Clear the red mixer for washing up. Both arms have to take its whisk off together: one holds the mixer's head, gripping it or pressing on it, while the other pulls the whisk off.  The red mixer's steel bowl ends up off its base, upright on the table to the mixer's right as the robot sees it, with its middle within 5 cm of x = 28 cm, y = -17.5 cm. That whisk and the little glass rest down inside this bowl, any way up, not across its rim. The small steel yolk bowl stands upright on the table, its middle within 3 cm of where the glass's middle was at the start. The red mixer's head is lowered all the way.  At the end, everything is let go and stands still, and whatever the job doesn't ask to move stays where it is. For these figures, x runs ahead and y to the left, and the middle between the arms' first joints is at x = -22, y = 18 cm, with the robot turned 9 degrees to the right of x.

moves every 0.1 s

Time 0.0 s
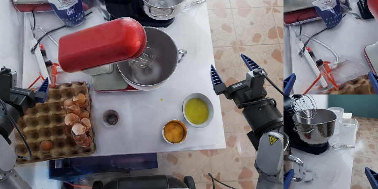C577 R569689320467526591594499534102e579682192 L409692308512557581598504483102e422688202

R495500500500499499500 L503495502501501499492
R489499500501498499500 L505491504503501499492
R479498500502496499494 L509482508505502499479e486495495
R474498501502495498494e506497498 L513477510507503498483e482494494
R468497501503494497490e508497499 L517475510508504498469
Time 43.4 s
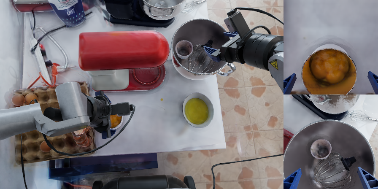C577 R561688337462576553581500558081e612633240 L471728279524597504520499402101e400635251

L502481502500500502500e501494502
L501483502501500503500e501496502
L502486501
L503488501500501501500
L501490502
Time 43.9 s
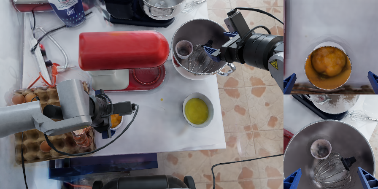C577 R561688337462576553581500558081e612633240 L472722279521598503519499402101e401632252

L501491503501500501500
L501492502
L501492502500500501500
L501492502
L501494502
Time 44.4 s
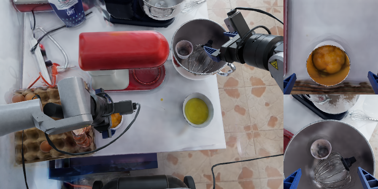C577 R561688337462576553581500558081e612633240 L472719279519598503519499402101e402631252

L501496502
L500497501
L500498502
L500498502
L500498502
L500498502
hold
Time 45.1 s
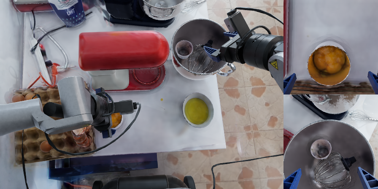C577 R561688337462576553581500558081e612633240 L472718279519598503519499402101e402630252

hold
hold
hold
hold
hold
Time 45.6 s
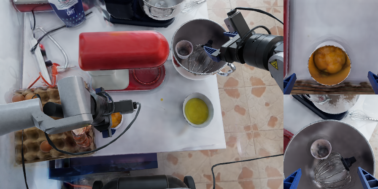C577 R561688337462576553581500558081e612633240 L472718279519598503519500402101e402630253

hold
hold
hold
hold
hold
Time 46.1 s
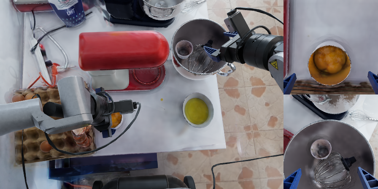C577 R561688337462576553581500558081e612633240 L472718279519598503519500402101e402630253

done
